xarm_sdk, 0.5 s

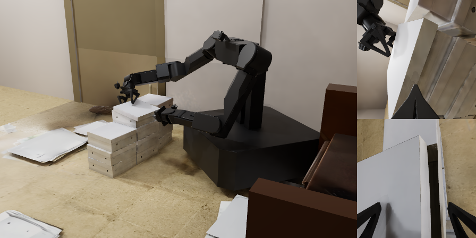R 494 -418 318, 28 59 -76, 48 -77 -42, 99. L 375 -241 287, 41 -89 -21, -40 3 -92, 0. Camera 905 1623 972, -32 -88 -34, -94 34 0
right.set_servo_cartesian([493.6, -417.8, 317.7, -151.0, -29.8, 16.9])
right.set_gripper_position(844)
left.set_servo_cartesian([375.1, -241.5, 287.3, -102.9, -19.9, -150.8])
left.set_gripper_position(0)

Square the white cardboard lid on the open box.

right.set_servo_cartesian([484.0, -400.5, 315.0, -151.3, -29.6, 18.1])
right.set_gripper_position(850)
left.set_servo_cartesian([389.1, -253.7, 288.2, -102.8, -19.0, -150.8])
